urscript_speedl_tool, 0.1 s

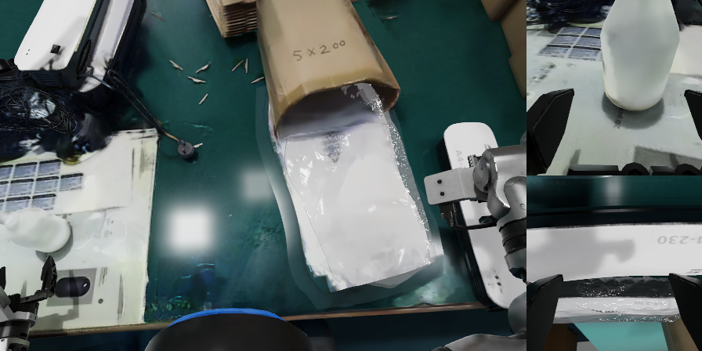R 386 540 179, 38 92 4, -1 -4 100, 77. L -441 614 69, -23 27 94, 97 -2 24, 81. Camera 678, 0 92 38, 100 0 0

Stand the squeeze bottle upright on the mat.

speedl(in_tool([0.000, 0.000, 0.000, 0.00, 0.00, 0.00]), a=5) # right
rq_move(16) # right
speedl(in_tool([0.020, 0.048, 0.092, 0.00, 0.02, -0.03]), a=5) # left
rq_move(0) # left
